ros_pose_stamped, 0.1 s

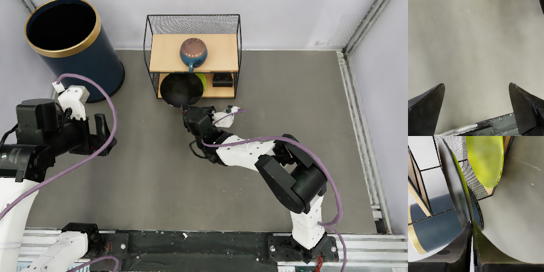R 425 44 109, 89 18 -42, -41 -6 -91, 2. L 254 260 240, 65 -25 -72, -18 -97 17, 88. Camera -33 -31 906, 40 2 -91, 1 -100 -1
right_pose: {position: {x: 0.4249, y: 0.0440, z: 0.1093}, orientation: {x: -0.645, y: 0.540, z: -0.338, w: 0.421}}
right_gripper: {position: 0.0024}
left_pose: {position: {x: 0.2544, y: 0.2599, z: 0.2397}, orientation: {x: 0.926, y: -0.051, z: 0.357, w: 0.114}}
left_gripper: {position: 0.0876}

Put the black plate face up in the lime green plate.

right_pose: {position: {x: 0.4718, y: 0.0472, z: 0.0746}, orientation: {x: -0.663, y: 0.546, z: -0.328, w: 0.394}}
right_gripper: {position: 0.0000}
left_pose: {position: {x: 0.2545, y: 0.2599, z: 0.2399}, orientation: {x: 0.926, y: -0.051, z: 0.357, w: 0.114}}
